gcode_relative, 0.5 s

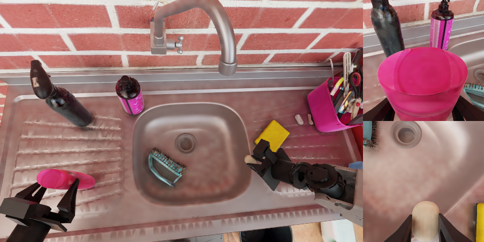R 398 -210 46, 37 34 -87, 71 -70 2, 28. L 387 302 159, 87 -31 -37, -33 -94 0, 60. Camera 349 82 662, 30 -13 -94, -10 -99 10

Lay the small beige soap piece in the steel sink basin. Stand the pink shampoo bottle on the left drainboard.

T1 G91 G1 X11.6 Y51.1 Z-44.3 A0.3 B0.0 C-0.8 S17.2
T2 G91 G1 X0.0 Y0.1 Z0.0 A0.0 B0.0 C0.0 S44.9
